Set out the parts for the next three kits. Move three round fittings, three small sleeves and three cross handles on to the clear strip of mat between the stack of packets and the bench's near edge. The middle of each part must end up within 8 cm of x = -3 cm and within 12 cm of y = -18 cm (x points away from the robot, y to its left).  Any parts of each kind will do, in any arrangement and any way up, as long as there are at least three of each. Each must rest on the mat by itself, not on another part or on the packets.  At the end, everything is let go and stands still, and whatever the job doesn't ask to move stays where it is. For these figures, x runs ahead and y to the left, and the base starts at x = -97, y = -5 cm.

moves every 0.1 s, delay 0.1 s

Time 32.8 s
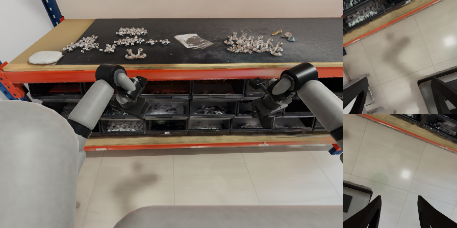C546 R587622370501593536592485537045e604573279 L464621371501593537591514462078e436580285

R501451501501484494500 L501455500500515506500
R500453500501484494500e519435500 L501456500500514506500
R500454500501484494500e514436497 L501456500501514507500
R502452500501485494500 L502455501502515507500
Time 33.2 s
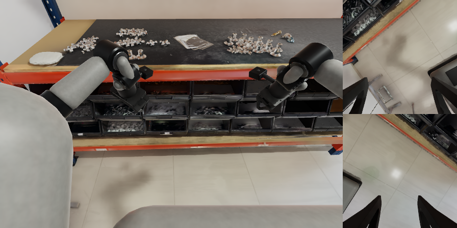C546 R582606366500594535580479557045e607551276 L462605366502594535579520442078e423558285

R502451502502484494500 L501454502502515507500e491425499
R500453501502483494500 L500452503502514507500e497427495
R500455499501484494500 L498450504502513506500
R499455498501484494500 L500450504502514506500
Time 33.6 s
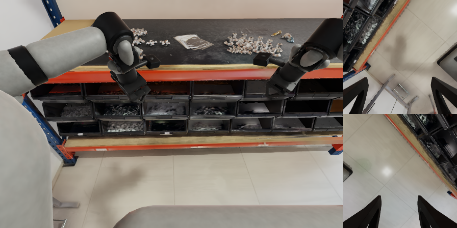C546 R583590366500594535564474572045e609532273 L464590364501594534562526426078e420533285

R498455498501484494500 L502454501501515506500
R498456498501484494500 L502455501502515506500
R499457497500484494500 L502453501502514507500
R498464496500484493500 L501461500501514507500
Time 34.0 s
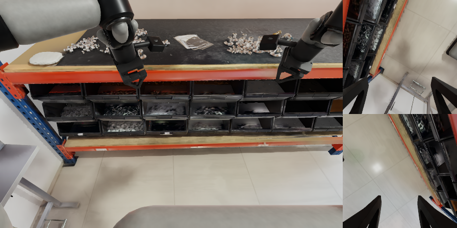C546 R583574365500594535545469584045e609520268 L466574364501594534543530415078e422515280

R499471497500484493500 L502468501501515506500
R498485496499490496500 L499481501501508504500
R499495497499497499500 L497492501
R499500497 L498498500
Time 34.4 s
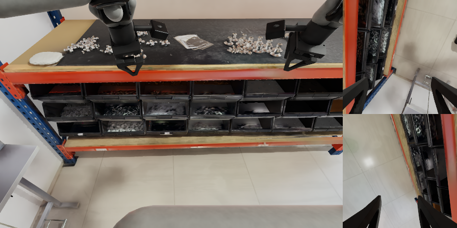C546 R583564365501593536529466589045e609515264 L467564364500594535527534410078e424506276

R498500497
R498500498 L499499501
R498500498
R498499498 L499498500
R498499499
R499498499
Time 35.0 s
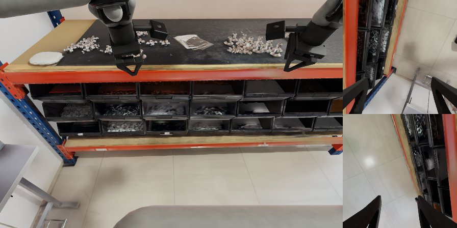C546 R583565365501594535528466590045e609515264 L466564364500594535527534410078e424506276

R499498499
R499498500
R499498500
R500498500
R500498500
hold
R500498500
R500498500
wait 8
B505500501
B510500501
B515500500
B518500500
B519500500
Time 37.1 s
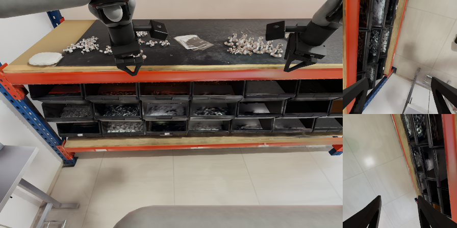C546 R583565365500594535528467590045e609515264 L466564365500594535527534410078e424506276

B519500500
B519500500
B519500500
B519500500
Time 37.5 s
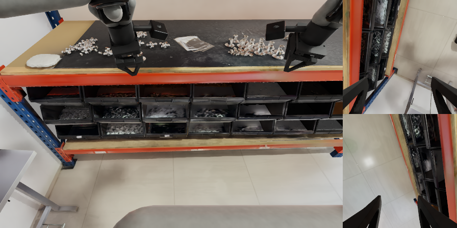C546 R590566370500594535527467590045e617516270 L473566369500594535527534410078e431508280

B519500500
B519500500
B519500500
B519500500
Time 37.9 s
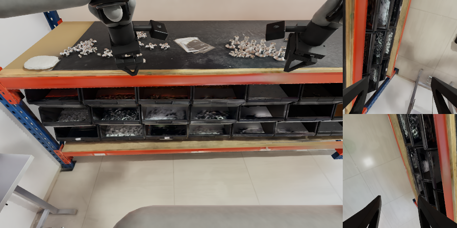C545 R587564366501594535528467590045e614514266 L471564366500594535526534410078e428506278

B519500500
B519500500
B519500500
B519500500
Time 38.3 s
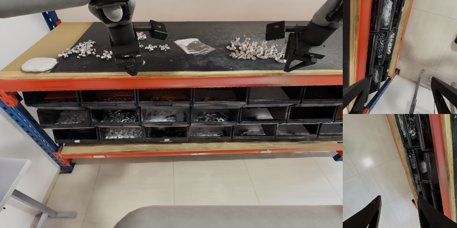C546 R586565368501594535528467590045e612515268 L469564369500594535526534410078e426506281

B520500500
B520500500
B519500500
B519500500
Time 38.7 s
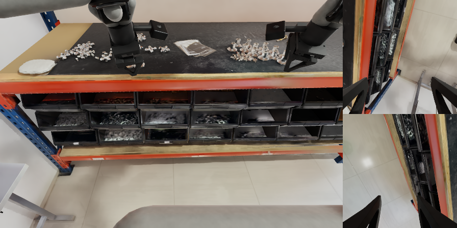C545 R585567370500594535527467590045e613517270 L469566369499594535528534410078e427508280

B519500500
B519500500
B519500500
B519500500
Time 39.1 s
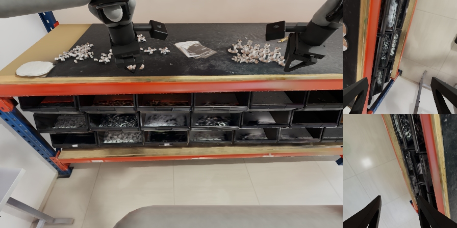C545 R589565368500594535527467590045e616515267 L473565367500594535527534410078e430507278

B519500500
B519500500
B519500500
B519500500
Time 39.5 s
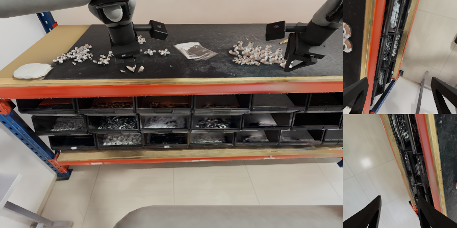C545 R587565367501594535528467590045e613515266 L470564367500594535526534410078e427506279

B519500500
B519500500
B519500500
B519500500
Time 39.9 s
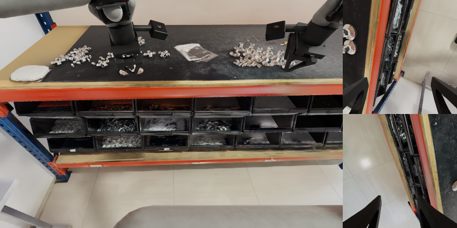C546 R586565366500594535526467590045e614515266 L469564364499594535528534410078e428506275

B519500500
B519500500
B519500500
B519500500
